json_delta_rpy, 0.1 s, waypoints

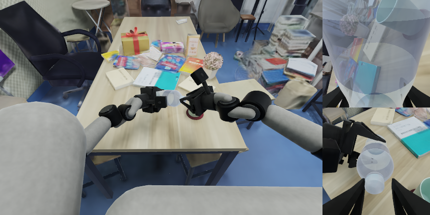R 507 -27 205, 62 63 -46, 71 -70 1, 36. L 592 63 136, 61 -71 -35, -55 -7 -83, 60. Base. Camera 63 60 608, 70 1 -71, 1 -100 0

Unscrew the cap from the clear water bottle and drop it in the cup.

{"right": {"position": {"x": -2.5, "y": 0.8, "z": -0.7}, "rotation": {"roll": 0.3, "pitch": 0.3, "yaw": 0.6}, "grip": 0.15}, "left": {"position": {"x": 0.6, "y": 0.7, "z": 0.8}, "rotation": {"roll": 0.1, "pitch": -0.3, "yaw": 0.2}, "grip": 0.56}}
